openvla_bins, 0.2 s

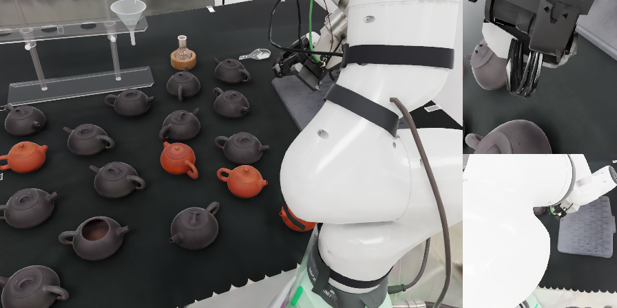R 134 -243 1111, -69 26 68, 35 -70 62, 54, tips -13 -77 260, -14 1 267, -38 -48 187, -55 -49 184, -73 -50 175. Camera 724, 4 -71 -70

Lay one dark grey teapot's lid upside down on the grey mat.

144 126 156 126 123 137 91 128 128 128 128 128 128 128 128 128 128 128 128 128 128 128
